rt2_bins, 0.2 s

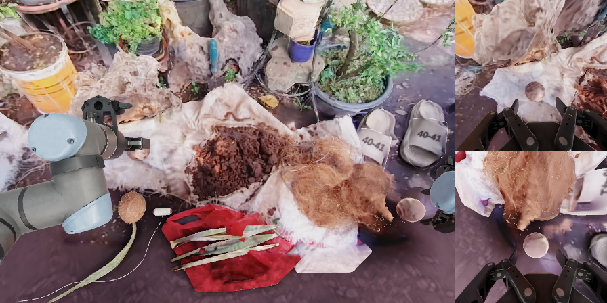R 314 -569 75, 6 12 -99, 91 -42 0, 88. L 508 255 148, 42 0 -91, 1 -100 0, 83. Camera 169 4 761, 45 -4 -89, -5 -100 2

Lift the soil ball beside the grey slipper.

0 128 128 126 128 128 128 0 128 128 128 128 128 128 13
